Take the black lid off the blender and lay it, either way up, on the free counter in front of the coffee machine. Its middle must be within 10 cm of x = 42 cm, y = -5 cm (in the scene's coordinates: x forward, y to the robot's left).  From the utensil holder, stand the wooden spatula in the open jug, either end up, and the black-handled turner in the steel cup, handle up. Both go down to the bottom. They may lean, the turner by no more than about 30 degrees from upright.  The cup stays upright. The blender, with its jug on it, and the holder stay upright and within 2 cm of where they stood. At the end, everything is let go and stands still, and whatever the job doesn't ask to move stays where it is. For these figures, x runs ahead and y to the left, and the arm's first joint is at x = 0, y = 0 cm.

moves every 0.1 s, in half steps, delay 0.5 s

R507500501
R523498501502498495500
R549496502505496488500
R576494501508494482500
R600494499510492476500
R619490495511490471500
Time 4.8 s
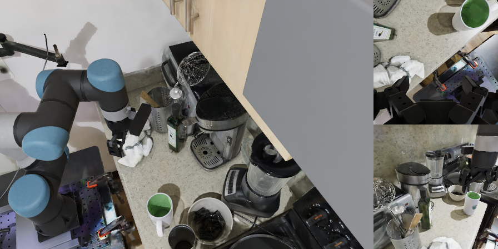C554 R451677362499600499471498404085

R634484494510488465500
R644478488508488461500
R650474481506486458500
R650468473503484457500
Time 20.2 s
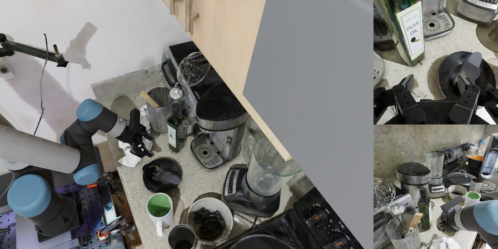C554 R464721389560579506520493402070

R484432545512444480500
R483428544511446475500
R480428539509450472500
R482430533510456469500
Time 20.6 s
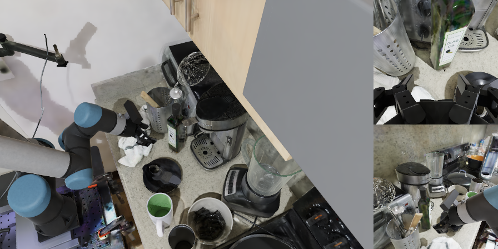C554 R462712400555576534556497417070

R482430529510460469500
R481436524509466472500
R481442520509470475500
R484450513508476477500
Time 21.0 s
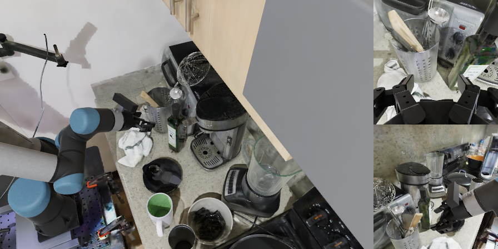C554 R459699408549565558581492441070

R487458510507480480500
R491468508505486484500
R496482505501492490500
R498494501
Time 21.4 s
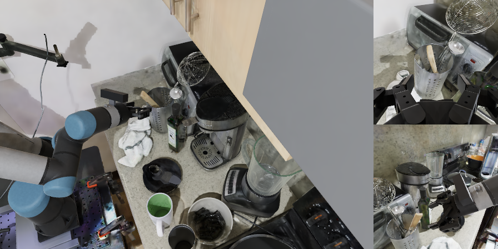C554 R455687413544553572589479460070

hold
hold
hold
hold
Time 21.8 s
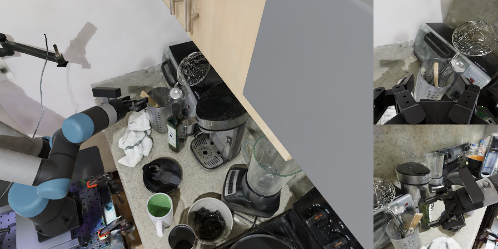C554 R453681414542546579590471469070

R506504510500500500484
R511510519500500500484
R513512523501500502485
R513512523500500500480
R514512524500500500481
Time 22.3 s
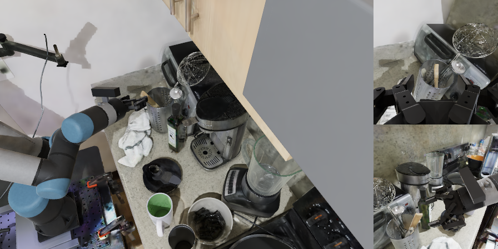C554 R453681414542546578590470469070

R515514526500500500481
R515514526500500500492
R515514526500500500493
R515514526500500500493
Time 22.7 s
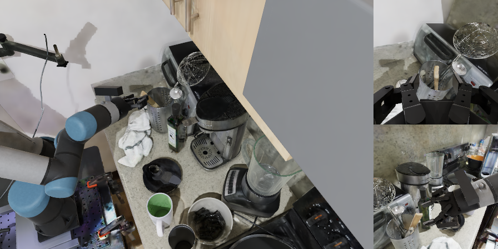C554 R455683418542546579590471469055

R512508516500500500493
R505502509500500500472
R501498502500500500472
R501500502500500500472
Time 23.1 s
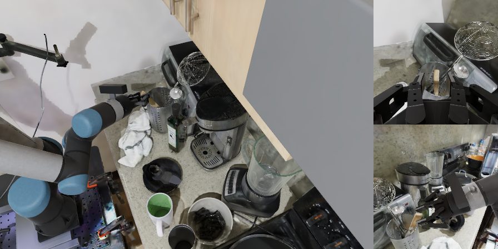C554 R457686422542546578590470469035

R503498501500500500485
R503500501500500500491
R500500500500500500491
R500500500502500499491
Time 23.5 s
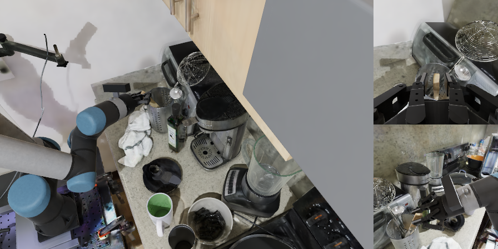C554 R458687424542546578590471469015

hold
hold
hold
hold
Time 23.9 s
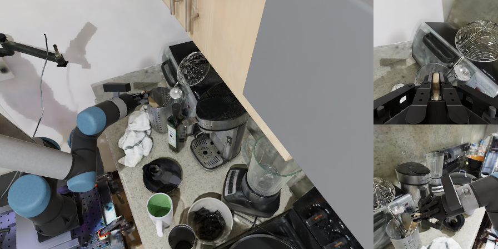C554 R459687425542546578590470469009

R498496501501508502491
R498492501502516503491
R498486501506528506491
R498482501507534508491
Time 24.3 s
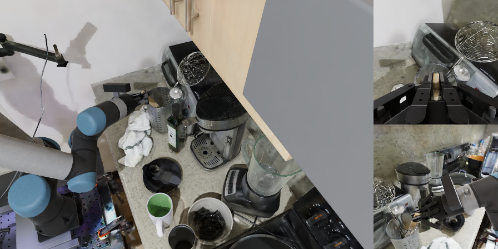C554 R459686425542545579590470469009

R497478502509540509491
R497476502508540509491
R497470502509542509491
R497466502509542509491
R496446500511542508491
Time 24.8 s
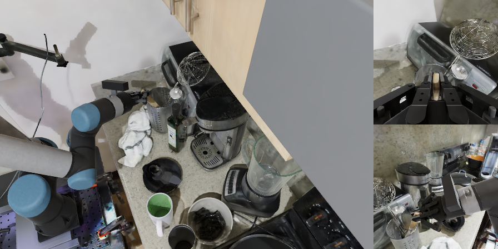C554 R458685425552545573585475455009

R496428497511540508491
R496410493512540509491
R495406491513538511491
R493396492511530508491
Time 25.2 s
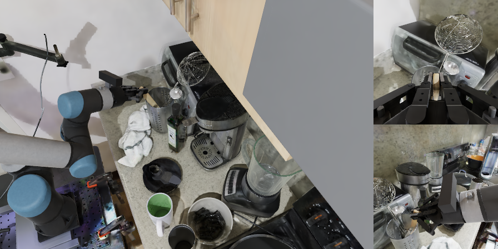C554 R458680425567545559571482432009

R492392493508522507491
R493388495506512503491
R490388494505506502491
R490388494506500499491
